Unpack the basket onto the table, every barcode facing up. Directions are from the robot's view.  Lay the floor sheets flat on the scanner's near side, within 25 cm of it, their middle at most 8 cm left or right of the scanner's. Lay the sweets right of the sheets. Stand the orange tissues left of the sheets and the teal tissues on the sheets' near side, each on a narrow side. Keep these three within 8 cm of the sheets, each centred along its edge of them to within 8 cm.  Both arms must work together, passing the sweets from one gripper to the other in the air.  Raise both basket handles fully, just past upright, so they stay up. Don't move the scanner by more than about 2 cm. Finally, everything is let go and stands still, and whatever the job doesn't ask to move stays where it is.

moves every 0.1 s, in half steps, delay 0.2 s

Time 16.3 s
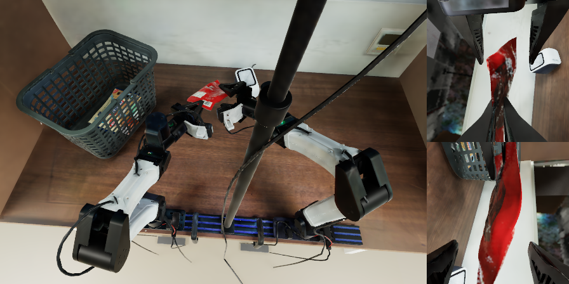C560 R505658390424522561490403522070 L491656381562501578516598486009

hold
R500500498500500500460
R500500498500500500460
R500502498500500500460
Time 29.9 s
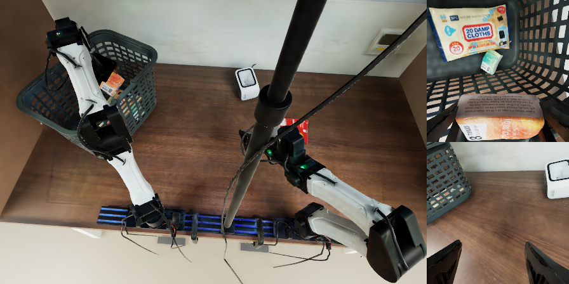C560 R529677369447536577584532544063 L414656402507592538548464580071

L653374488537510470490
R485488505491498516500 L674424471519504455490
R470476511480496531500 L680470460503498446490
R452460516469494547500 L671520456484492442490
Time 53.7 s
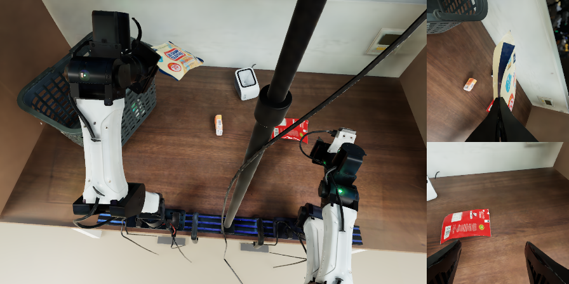C560 R595676358527542587596499471063 L463614376520565573554430547002

L569624538479552556500
L574626542482558559499
L570620542489562562500
L567614537495566562500
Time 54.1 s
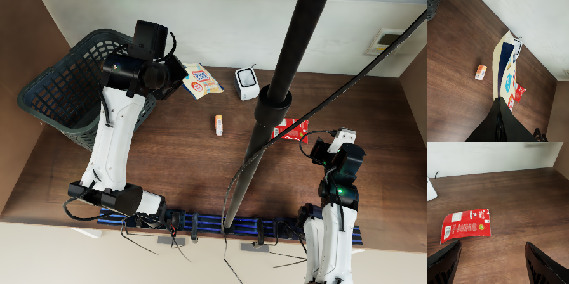C560 R595676358527542587596499471063 L479629378528574560577445532002

L560598530503568563500
L555588527509570561500
L550580526513572563500
L550580526515572562500
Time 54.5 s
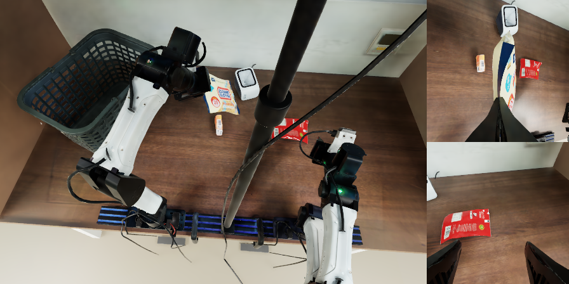C560 R595676358527542587596499471063 L494640380535580548592461498002

L550578524517574562500
L550574526521574561500
L551572528526570566500
L552570532531566567500
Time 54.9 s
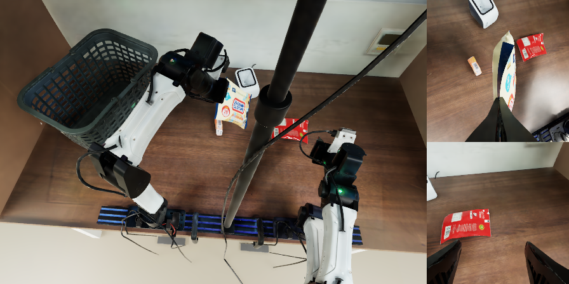C560 R595676358527542587596499471063 L506646379538584540588480457001

L545564538537556570500
L535560542544548571500
L526556544548538572500
L516558548548528572500
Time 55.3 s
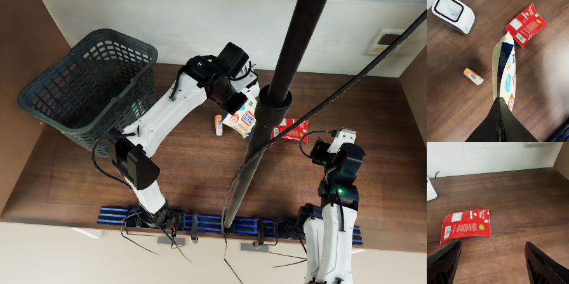C560 R595676358527542587596499471063 L518654378534587537567505426001

L508564547546520574500
L504570546546516574500
L499574543546514574500
L497572544546512574500
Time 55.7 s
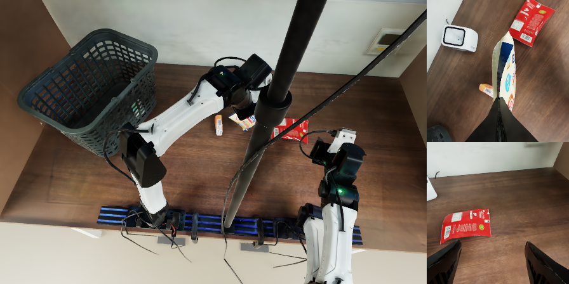C560 R595676358527542587596499471063 L527657379527583549545534418001

L497568542547510576500
L497566542549510576500
L496562540549510576500
L492560539548510574500
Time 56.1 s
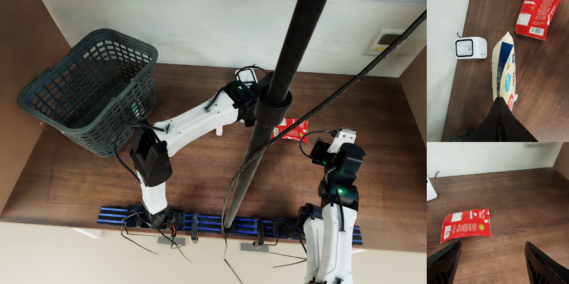C560 R595676358527542587596499471063 L533662381518577561525557422001

L479548535540502563500
L467540529529494551500
L461532527521486543500
L467528525520484535500
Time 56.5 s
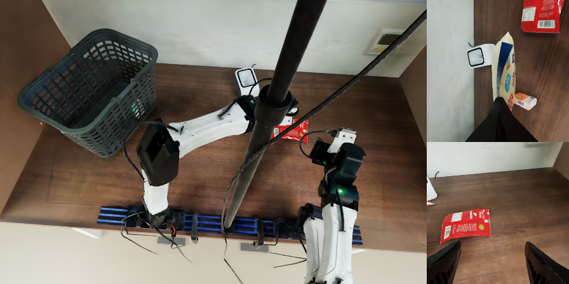C560 R595676358527542587596499471063 L538667383514569571504572430001

L469528525517484531500
L470530523516486529500
L472522520516486527500
L471508518517486521500
